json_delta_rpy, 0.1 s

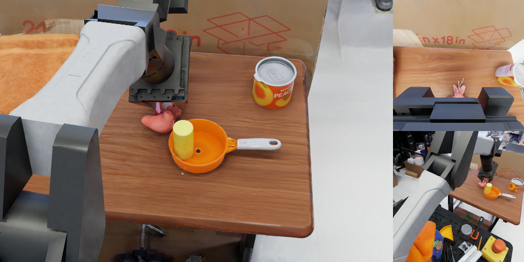R 602 -40 26, 55 -9 -83, 2 -99 12, 38. Camera 83 -163 624, 62 9 -78, 15 -99 0

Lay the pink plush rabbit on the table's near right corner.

{"arm": {"position": {"x": -0.4, "y": 0.1, "z": -0.3}, "grip": 0.43}}
